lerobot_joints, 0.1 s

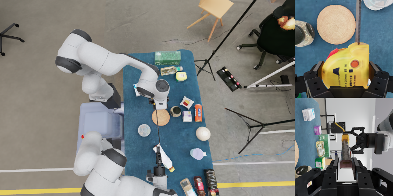R joints -17 22 -18 -126 64 67 71, 427 -260 245, 2 100 2, 1 -2 100, 21. L joints -10 -8 -13 -133 -2 125 21, 449 57 253, 0 0 -100, -100 -3 0, 67. Camera 357 -209 1258, 2 29 -96, 100 -6 0
{"right_j1.pos": -17.3, "right_j2.pos": 22.3, "right_j3.pos": -18.5, "right_j4.pos": -126.5, "right_j5.pos": 64.5, "right_j6.pos": 66.8, "right_j7.pos": 70.8, "right_grip.pos": 25, "left_j1.pos": -9.8, "left_j2.pos": -8.2, "left_j3.pos": -13.4, "left_j4.pos": -132.9, "left_j5.pos": -1.8, "left_j6.pos": 125.1, "left_j7.pos": 21.3, "left_grip.pos": 79}

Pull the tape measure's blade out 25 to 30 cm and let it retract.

{"right_j1.pos": -18.1, "right_j2.pos": 22.7, "right_j3.pos": -18.7, "right_j4.pos": -125.4, "right_j5.pos": 63.1, "right_j6.pos": 65.8, "right_j7.pos": 70.8, "right_grip.pos": 0, "left_j1.pos": -9.8, "left_j2.pos": -8.3, "left_j3.pos": -12.9, "left_j4.pos": -133.2, "left_j5.pos": -2.0, "left_j6.pos": 124.8, "left_j7.pos": 23.4, "left_grip.pos": 32}
